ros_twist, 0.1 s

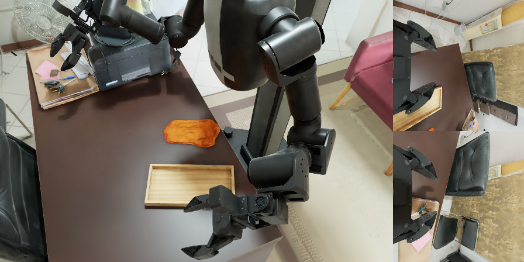R 598 -334 206, 79 21 -57, 27 -96 2, 92. L 380 434 193, 74 -34 -58, -40 -91 2, 92. Camera 441 716 978, -22 -57 -79, -93 38 -1

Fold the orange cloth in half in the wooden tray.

right_twist: {linear: {x: 0.000, y: 0.000, z: 0.000}, angular: {x: 0.00, y: 0.00, z: 0.00}}
right_gripper: {position: 0.092}
left_twist: {linear: {x: -0.003, y: -0.036, z: -0.006}, angular: {x: -0.17, y: -0.01, z: 0.16}}
left_gripper: {position: 0.092}
